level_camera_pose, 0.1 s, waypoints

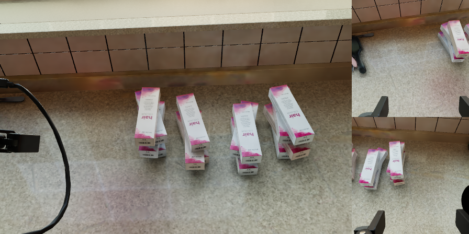R 344 563 438, -7 80 59, 99 -1 13, 88. L -303 566 437, 8 80 59, 99 0 -14, 87. Camera 897, -3 76 65, 100 4 0
R586641360493580559599499513088 L424641359508580559599500486087

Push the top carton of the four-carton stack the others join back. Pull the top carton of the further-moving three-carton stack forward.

R584657370488575565598500519088 L436657371515575564597500477087
